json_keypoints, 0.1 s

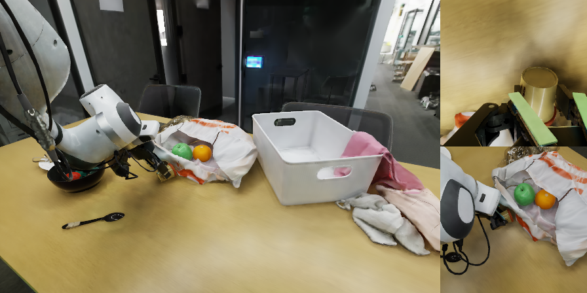R 626 100 28, 39 -21 -90, 49 87 1, 44. Camera 110 -320 455, 82 33 -46, 36 -93 -3
{"arm": {"points": [579.8, 124.5, 136.4, 610.6, 72.1, 28.1, 641.7, 127.6, 28.8]}}

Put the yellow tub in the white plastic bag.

{"arm": {"points": [584.4, 126.1, 135.9, 625.5, 90.6, 28.2, 636.9, 110.9, 28.4]}}
